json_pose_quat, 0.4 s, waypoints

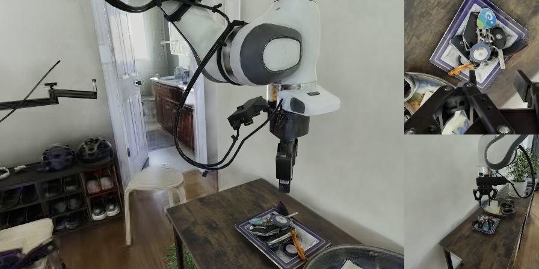R 641 -29 159, 4 0 -100, 78 62 3, 50. Camera 291 -365 433, 40 86 -33, 90 -44 -5
{"arm": {"position": [0.641, -0.029, 0.159], "rotation": [0.015, 0.434, 0.901, 0.009], "gripper": 0.050}}

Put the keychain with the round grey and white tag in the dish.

{"arm": {"position": [0.621, -0.031, 0.167], "rotation": [0.001, 0.434, 0.901, 0.003]}}
